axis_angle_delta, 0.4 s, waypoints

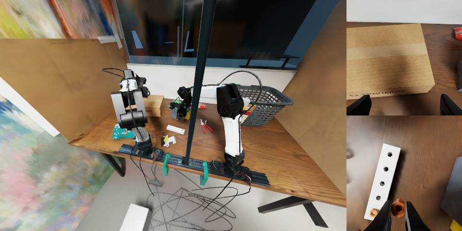R 288 104 130, 1 39 -92, 99 9 5, 15. L 329 374 278, 81 1 -58, 1 -100 0, 69. Camera -296 9 621, 76 17 -63, 22 -98 0

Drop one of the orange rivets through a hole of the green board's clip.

right position: 8.5 -4.2 7.8; rotation: 0.10 -0.01 -1.00 22.4; gripper: 1.0
left position: 0.0 0.0 0.0; rotation: 0.60 -0.76 0.26 0.1; gripper: 7.0
